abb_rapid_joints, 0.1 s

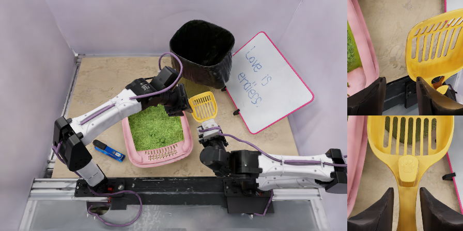R joints 83 48 33 -21 69 13, 181 -139 208, 96 15 -22, 22 -91 35, 26. L joints -50 94 90 -47 4 -59, 250 -46 230, 34 -51 -79, 4 -83 56, 37. Camera -163 1 946, 48 0 -88, 0 -100 0
T_ROB_R: MoveAbsJ [82.6,47.6,32.7,-20.8,69.1,12.9], vmax, fine, tool0;
T_ROB_R: g_MoveTo 25.7;
T_ROB_L: MoveAbsJ [-49.8,94.4,90.1,-46.7,3.8,-59.1], vmax, fine, tool0;
T_ROB_L: g_MoveTo 36.7;

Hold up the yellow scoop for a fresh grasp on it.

T_ROB_R: g_MoveTo 8.2;
T_ROB_L: MoveAbsJ [-50.6,95.1,90.0,-45.5,2.3,-59.5], vmax, fine, tool0;
T_ROB_L: g_MoveTo 35.7;
